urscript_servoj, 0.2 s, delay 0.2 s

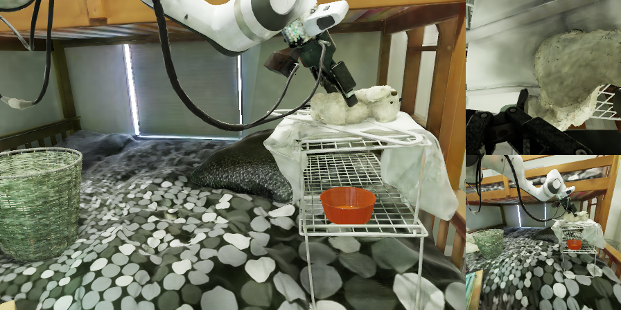R joints 12 26 -13 -84 -10 141 34, 816 -7 430, 51 -19 -84, 43 90 6, 88. Camera 208 -476 541, 52 80 -30, 83 -55 -5
servoj([0.2098, 0.4530, -0.2203, -1.4627, -0.1726, 2.4589, 0.6005])
rq_move(0)

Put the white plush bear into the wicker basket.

servoj([0.1927, 0.4887, -0.2129, -1.4442, -0.1551, 2.4868, 0.5832])
rq_move(1)
